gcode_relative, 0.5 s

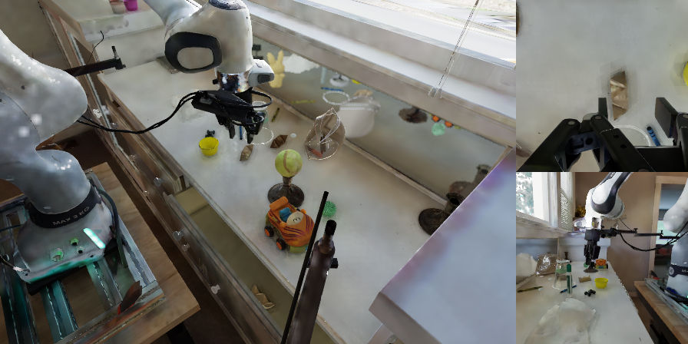R 435 -54 85, 8 5 -100, -46 89 1, 51. Camera 57 -613 587, 45 57 -69, 79 -62 0

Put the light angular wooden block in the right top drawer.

G91 G1 X-0.1 Y-0.3 Z-0.5 A0.3 B0.2 C-0.1 S51.0
